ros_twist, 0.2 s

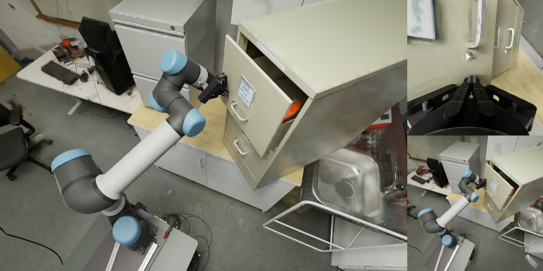R 608 -196 545, 54 -44 -72, -55 46 -70, 1. Camera 43 -382 1114, 49 25 -83, 44 -90 -1

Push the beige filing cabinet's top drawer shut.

twist: {linear: {x: 0.094, y: -0.078, z: 0.000}, angular: {x: 0.00, y: 0.00, z: 0.00}}
gripper: {position: 0.000}
